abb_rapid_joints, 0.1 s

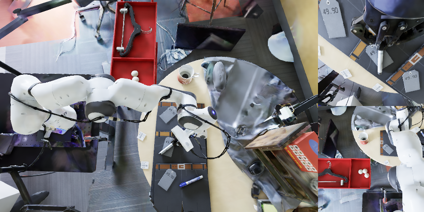R joints 10 71 -25 -55 1 96 -42, 647 -136 32, -46 -34 -82, 59 -81 1, 18. Camera 559 -212 1197, 0 24 -97, 100 0 0
MoveAbsJ [9.8,71.4,-24.9,-54.7,1.1,95.6,-42.5], vmax, fine, tool0;
g_MoveTo 18.1;

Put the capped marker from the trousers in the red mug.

MoveAbsJ [10.7,65.2,-24.3,-58.0,1.7,93.6,-46.0], vmax, fine, tool0;
g_MoveTo 0.1;
